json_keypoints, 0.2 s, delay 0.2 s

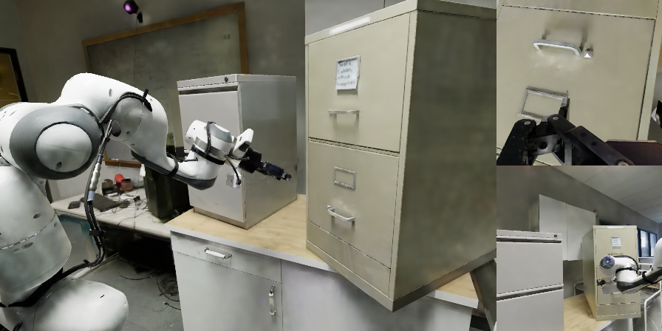R 616 -178 323, 55 -66 -51, 66 72 -22, 87. Camera -168 -551 589, 81 54 -24, 54 -84 -5
{"arm": {"points": [549.7, -99.0, 384.9, 580.8, -216.7, 335.3, 651.0, -139.2, 311.5]}}

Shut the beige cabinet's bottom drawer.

{"done": true}
